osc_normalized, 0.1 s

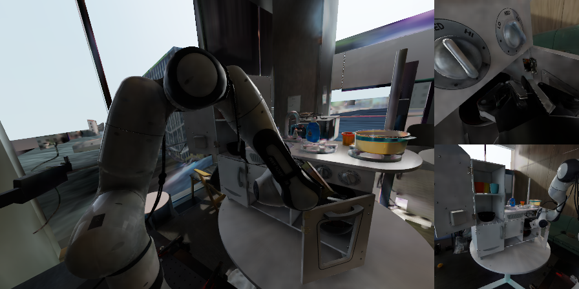R 563 -429 296, 63 -73 -26, -77 -55 -32, 27. Camera -75 -370 681, 75 61 -24, 60 -79 -11

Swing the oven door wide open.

[0.014, 0.007, -0.019, 0.045, 0.014, 0.001, 0.09]
